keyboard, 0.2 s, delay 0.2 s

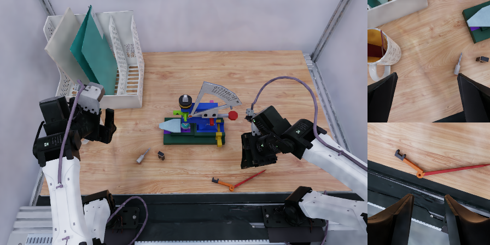R 204 788 339, -31 92 25, 94 25 24, 39. L -256 680 426, 25 57 78, 94 4 -33, 76. Camera 920, -1 85 53, 100 1 0

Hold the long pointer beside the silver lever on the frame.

R> d4 f11 s1 k8 e14 L> x1
